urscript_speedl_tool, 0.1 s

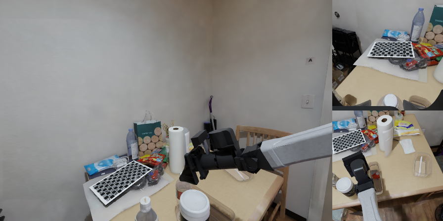R 62 320 465, -79 35 50, 54 1 84, 58. Camera 525, -1 14 99, 100 4 0

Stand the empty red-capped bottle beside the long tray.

speedl(in_tool([0.067, 0.103, -0.141, -0.17, -0.26, 0.12]), a=5)
rq_move(16)
